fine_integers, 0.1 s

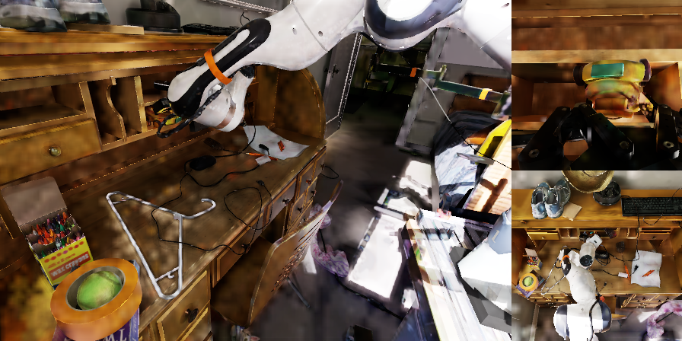R 880 -200 210, 84 -24 -48, 28 96 0, 60. Camera 369 458 445, 25 -84 -48, -94 -32 7
87997,-19960,21031,2930,20601,-1717,5987

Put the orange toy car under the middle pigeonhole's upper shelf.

88546,-20228,20568,3182,20718,-1520,2061
